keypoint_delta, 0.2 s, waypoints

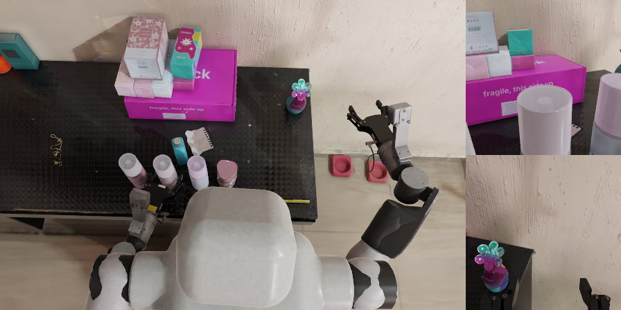R 377 887 489, -19 29 94, 98 -2 20, 70. L -172 1030 340, 29 25 92, 95 0 -30, 70. Camera 1107, 2 93 37, 100 -2 0

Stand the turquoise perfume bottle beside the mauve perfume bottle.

R489503500486502490483503503 L494492483504500499496500502
